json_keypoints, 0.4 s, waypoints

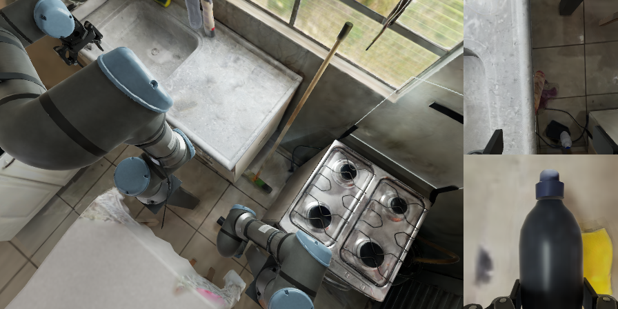R 30 -64 75, -24 -7 -97, -97 0 24, 59. L 220 705 1143, 1 2 -100, -100 3 -1, 88. Camera 91 -25 1821, 22 17 -96, 61 -79 0
{"right": {"points": [58.5, -56.4, 190.8, 67.6, -64.6, 65.1, -8.6, -64.3, 84.1]}, "left": {"points": [218.7, 702.7, 1262.7, 166.0, 706.8, 1142.2, 273.6, 704.0, 1143.1]}}

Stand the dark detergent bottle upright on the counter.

{"right": {"points": [74.9, 26.1, 304.7, 64.4, 12.7, 184.3, 26.9, 20.8, 193.1]}, "left": {"points": [218.6, 702.2, 1262.6, 165.9, 706.6, 1142.2, 273.5, 703.8, 1143.1]}}
